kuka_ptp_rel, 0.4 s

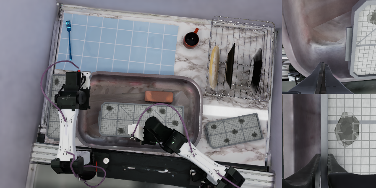R joints 59 88 68 -30 -27 -23, 139 59 152, -12 72 -69, 99 7 -10, 7. L joints 5 86 91 -85 6 3, 248 315 215, 17 -7 -98, 5 -100 8, 0. Camera 148 55 1505, 14 2 -99, 13 -99 0

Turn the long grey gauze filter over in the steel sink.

R: PTP_REL {A1 0.30, A2 3.25, A3 -9.01, A4 12.28, A5 0.11, A6 0.03}
R: GRIP(0.0)
L: PTP_REL {A1 -0.31, A2 -0.04, A3 -0.07, A4 -0.15, A5 0.05, A6 0.28}
